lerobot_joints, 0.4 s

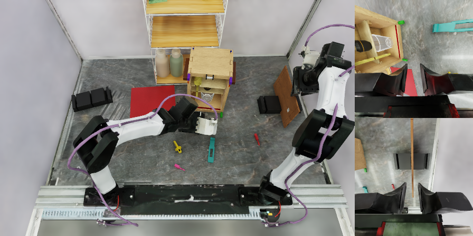R joints -25 102 98 -61 -11 -23, 371 -449 182, 47 1 -88, 1 -100 0, 34. L joints -52 99 64 -16 3 54, 290 -27 87, 36 -54 -76, -86 13 -50, 35. Camera -189 12 955, 50 2 -87, 0 -100 -3
{"right_j1.pos": -25.5, "right_j2.pos": 102.5, "right_j3.pos": 98.3, "right_j4.pos": -60.9, "right_j5.pos": -10.5, "right_j6.pos": -22.8, "right_grip.pos": 41, "left_j1.pos": -51.7, "left_j2.pos": 98.6, "left_j3.pos": 63.8, "left_j4.pos": -15.6, "left_j5.pos": 2.5, "left_j6.pos": 54.4, "left_grip.pos": 42}

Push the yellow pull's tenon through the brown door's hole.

{"right_j1.pos": -25.5, "right_j2.pos": 102.5, "right_j3.pos": 98.3, "right_j4.pos": -60.9, "right_j5.pos": -10.5, "right_j6.pos": -22.8, "right_grip.pos": 41, "left_j1.pos": -50.5, "left_j2.pos": 99.9, "left_j3.pos": 70.9, "left_j4.pos": -36.9, "left_j5.pos": 9.9, "left_j6.pos": 75.2, "left_grip.pos": 44}
